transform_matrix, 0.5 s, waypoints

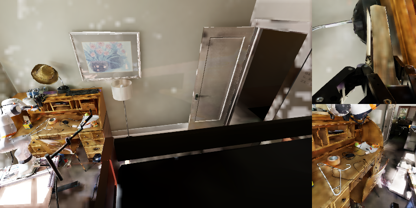R 839 -138 459, 73 -69 0, 12 14 -98, 34. Camera -1436 -919 1466, 79 -31 -53, -37 -93 0
matrix: -0.676 0.123 0.727 0.839 -0.714 0.135 -0.687 -0.138 -0.183 -0.983 -0.004 0.459; gripper: 0.034

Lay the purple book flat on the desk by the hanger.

matrix: -0.676 0.025 0.737 0.783 -0.733 0.081 -0.675 -0.132 -0.076 -0.996 -0.037 0.513; gripper: 0.000
